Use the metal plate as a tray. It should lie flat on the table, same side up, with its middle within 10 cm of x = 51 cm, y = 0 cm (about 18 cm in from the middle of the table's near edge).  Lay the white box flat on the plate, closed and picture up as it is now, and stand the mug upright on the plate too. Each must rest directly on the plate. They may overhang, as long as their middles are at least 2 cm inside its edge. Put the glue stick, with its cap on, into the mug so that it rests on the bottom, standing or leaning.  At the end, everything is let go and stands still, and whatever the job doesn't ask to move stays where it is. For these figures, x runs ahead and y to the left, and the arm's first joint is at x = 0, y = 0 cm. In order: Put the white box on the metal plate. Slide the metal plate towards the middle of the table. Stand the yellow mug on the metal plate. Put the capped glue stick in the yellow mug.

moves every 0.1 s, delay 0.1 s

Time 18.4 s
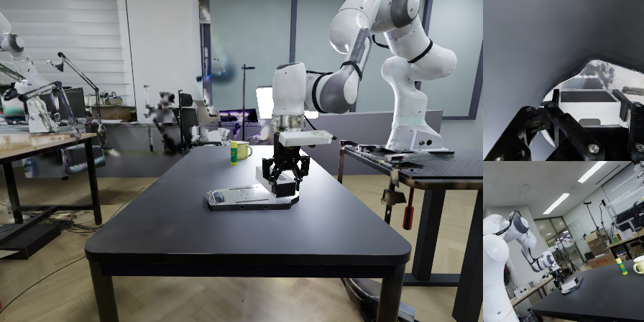C513 R529565428501600500406500467065e609431483

R499500501489499496520
R498500503492499498520
R498500503495498500520
R498499502497498502514
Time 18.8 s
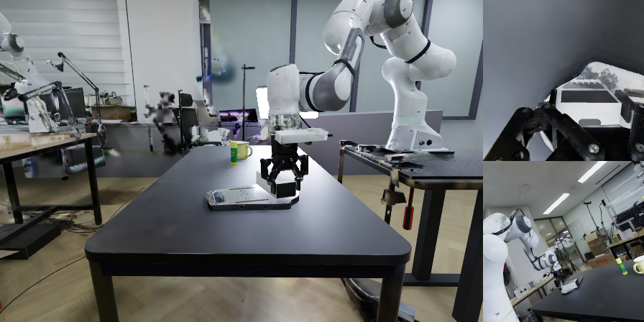C513 R530566428505600492405502468079e607431485

R500495492498498502505
R501492484498498502500
R499491472499501502500
R495492462500504503500
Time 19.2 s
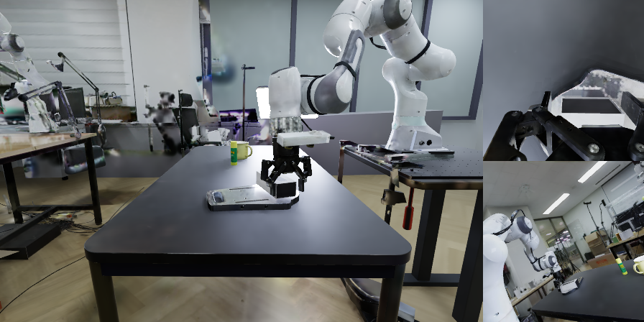C513 R531566425505599491406502466084e607432485

R494494469501505503500
R482497473502508503500
R469499478504511503500
R464499483504511503500
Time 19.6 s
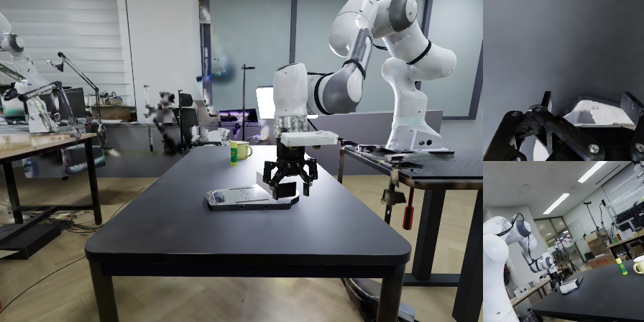C513 R530566414502599489404499471084e608436480

R456502486504512504500
R454505490504512504500
R459504494504510504500
R462505496504509503500
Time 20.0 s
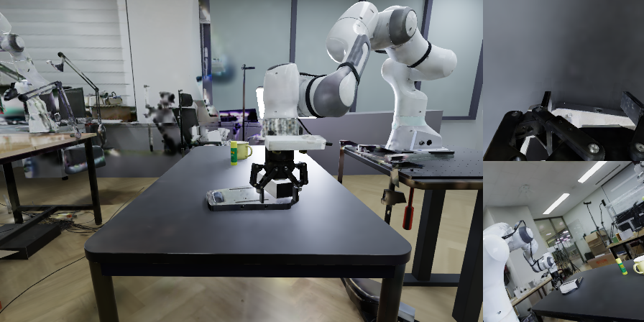C513 R521567410499600491402498482084e607446477

R466505498504508503500
R469503498503507503500
R472503499503506504500
R476502500503506503500
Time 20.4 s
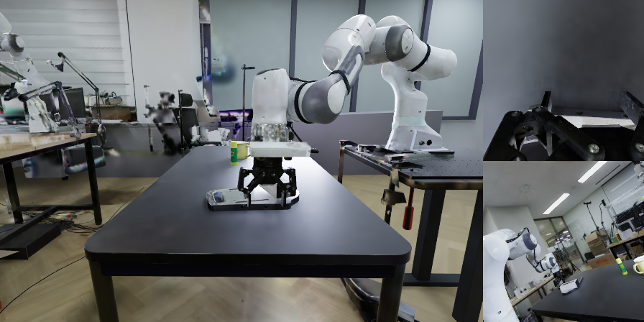C513 R513570409498600493401497489084e605457476

R480501500503505503500
R482500500503504503500
R486500501503503503500
R490500503502502503500
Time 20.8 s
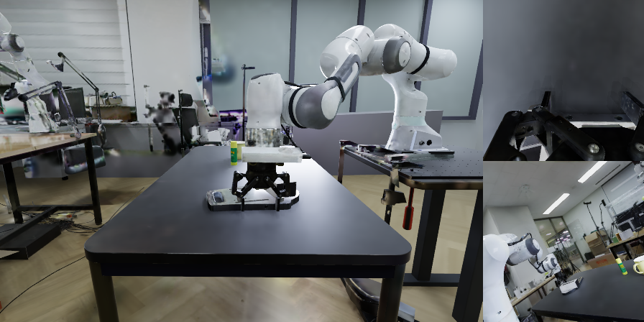C513 R509573409497600494400496493084e604465476

R493501504502502503500
R494498504502501502500
R492494503502501503500
R492493502502501503500
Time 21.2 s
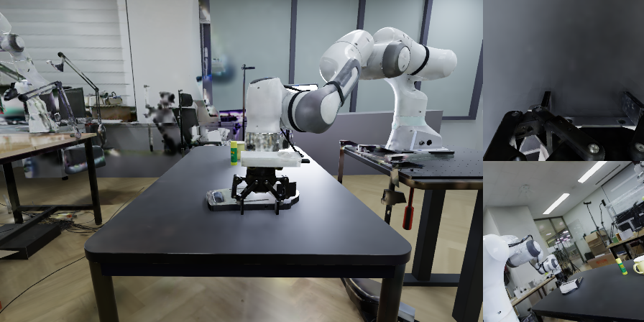C513 R509575409497600494400497493084e605468476

R492493503502501503500
R492493503502501503500
R492493503502501503500
R494494502
R496495501
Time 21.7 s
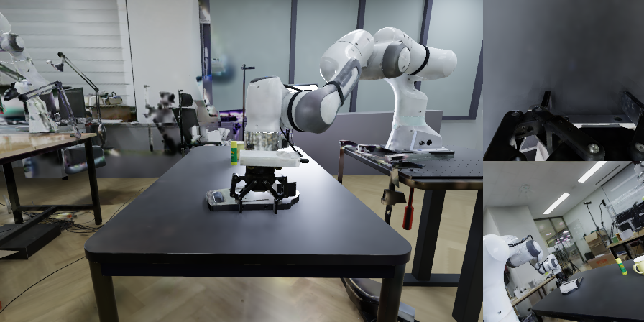C513 R508574410495600496400495494084e605468476

R498497500
hold
hold
hold
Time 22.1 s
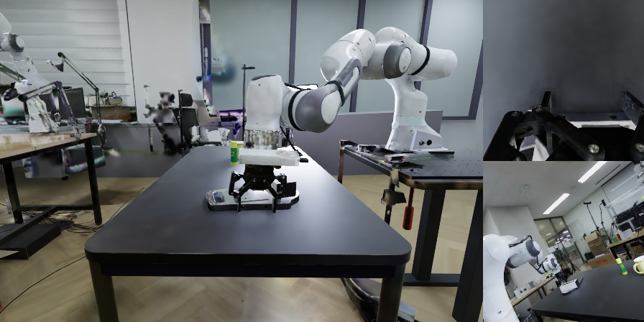C513 R507573410494600496400494494084e605468475

hold
R501501505501500499500
R501501509501500498500
R501502514502500497500
R502502517502501496500
R503503520502502495500
R503502522502502494500
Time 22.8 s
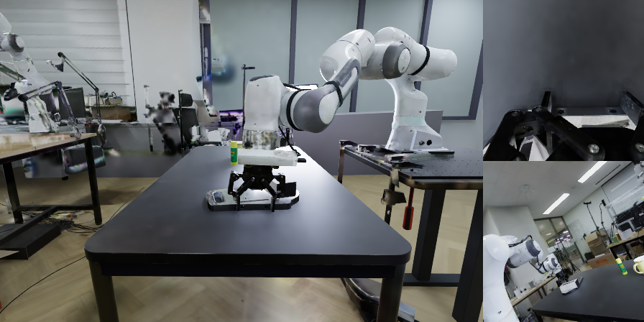C513 R506573412495600498400495495084e605468476

R504502526502503494500
R505502532502504494500
R506501541502506495500
R508500549502507496500
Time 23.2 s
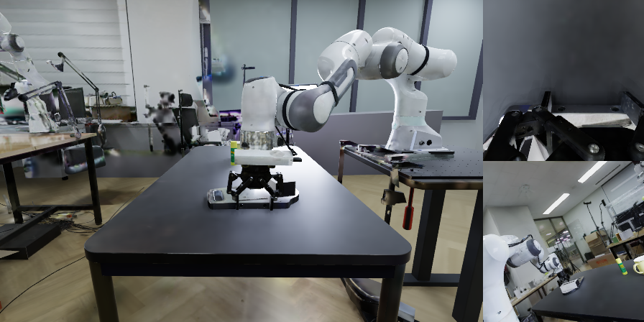C513 R506574416497600498400497498084e604467477

R510499557502508496500
R514498562502509496500
R515497551502506496500
R518497552501506496500
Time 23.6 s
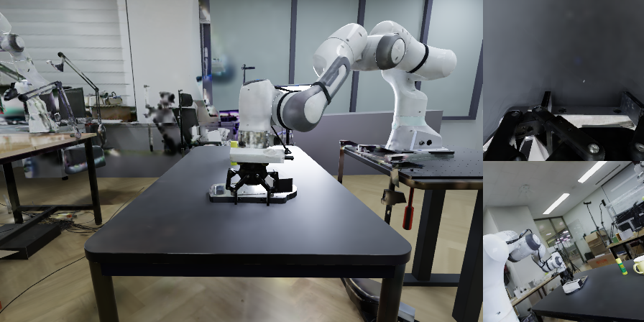C513 R505575428497600499400497505084e602459480

R521497552501507497500
R520497541501505497500
R522497546501506497500
R523497550501506497500
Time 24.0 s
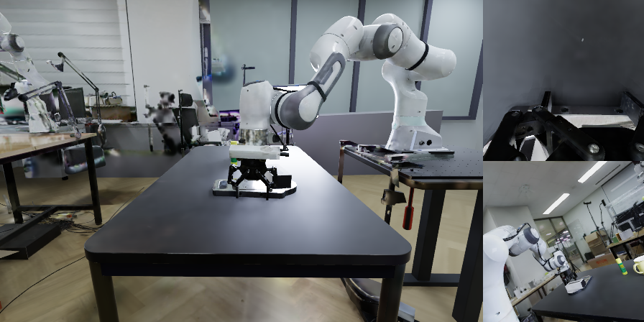C513 R506575439498600500401498512084e602451483

R521497541500505497500
R523497545500506497500
R525497548500506497500
R523497539500505497500
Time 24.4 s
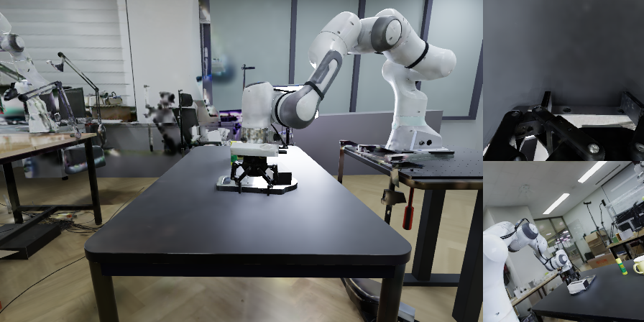C513 R507575449498600500402498519084e602445485

R525497543500505497500
R527496546500506497500
R524497537500504498500
R527496542500505497500
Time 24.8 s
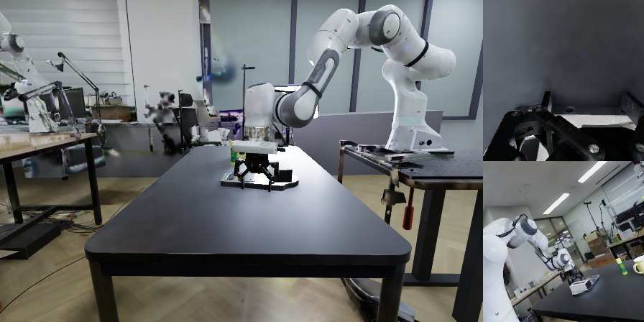C513 R510575459498600500403498525084e602440488

R529497545500505497500
R526496536500504498500
R528496540500504498500
R530496543499505498500
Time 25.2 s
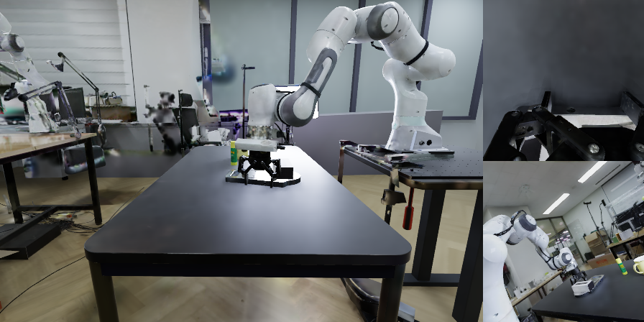C513 R513575469498600501405498532084e602435491

R527496534499503497500
R530496538499504497500
R532497542499504497500
R528497533499503498500
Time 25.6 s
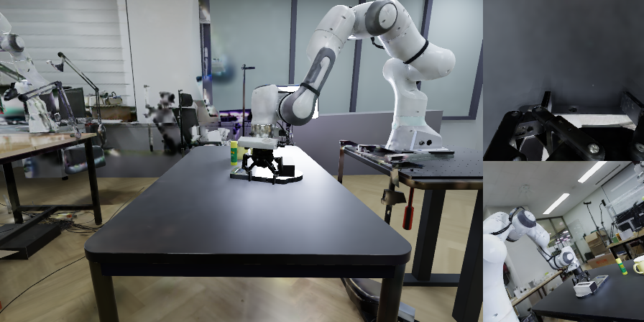C513 R516575479498600501408498538084e603431494

R530496535499503498500
R531496535499503498500
R529496529499502498500
R529496528499502498500
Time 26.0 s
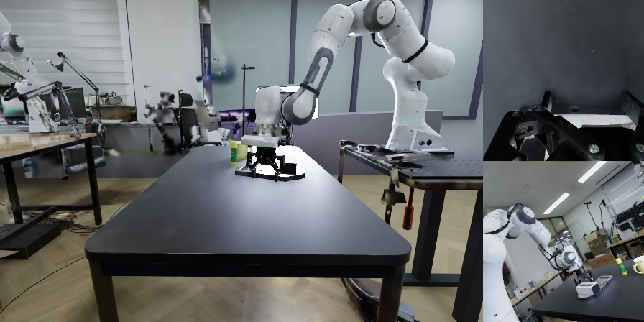C513 R520575488498600501410498544084e603428497

R528496526
R526496522499500498500
R525496520499500498500
R523496518
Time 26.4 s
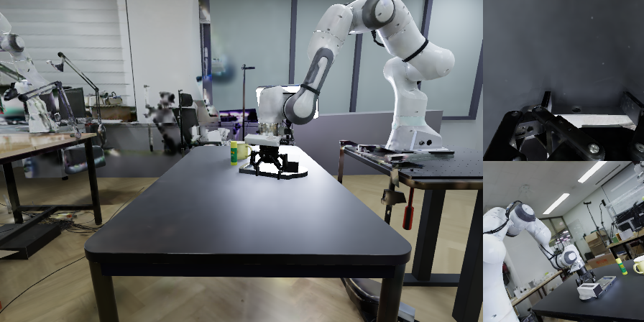C513 R523575495498600501412498548084e604426500

R522496516499500498500
R521496514
R520496513
R520496512499499498500
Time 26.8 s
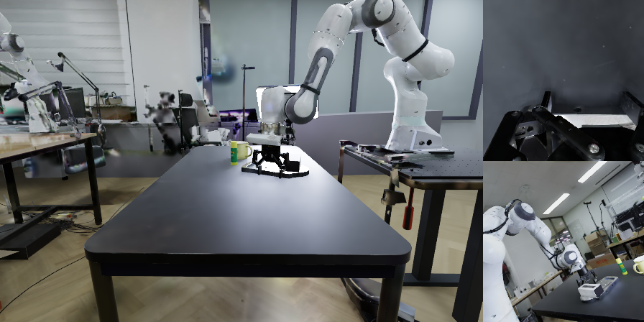C513 R525575499499600501413498550084e604424501

R520496512
R519497511
R517497509498498498500
R516497506498498498500
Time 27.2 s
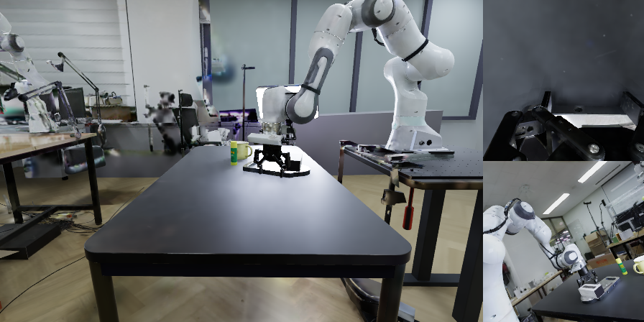C513 R527575501499600502414498551084e605423501

R515496505498498498500
R515497503499497498500
R514497503499497498500
R513497502499497499500
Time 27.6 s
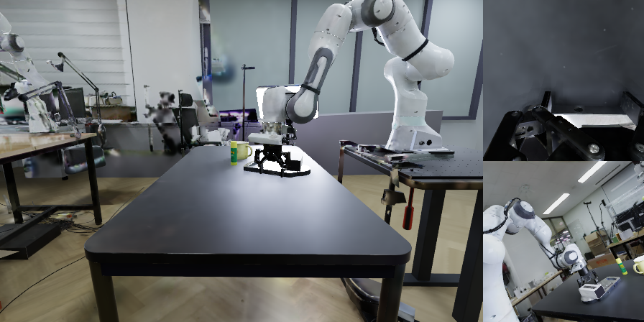C513 R528575502499600501414499551084e605423502

R510497501
R506498499
R502498498
R499499497
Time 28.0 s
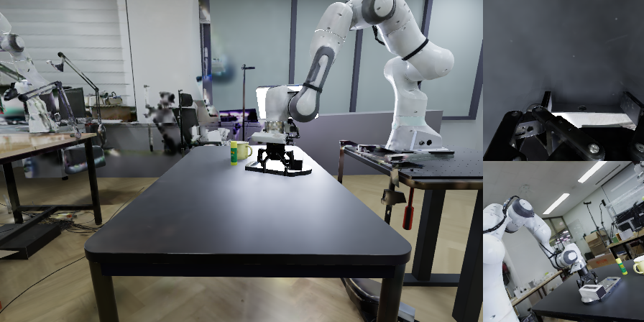C513 R531574503500600501413500549084e606421503

R498500498
R497501498
R497501498
R497501498
R497501498
R497501498
R497501498
R497501498
R495498496
R493494493
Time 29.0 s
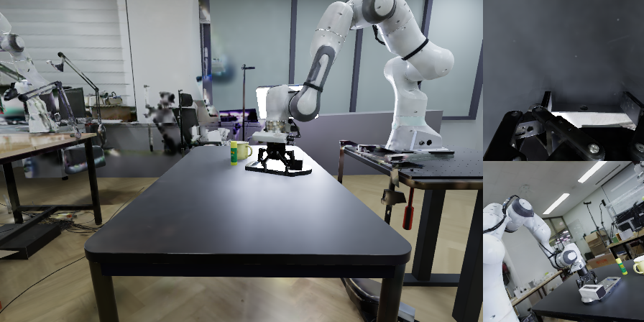C513 R531573502500600500413500549084e606420503

R497483494
R502473496
R505463498
R508456500
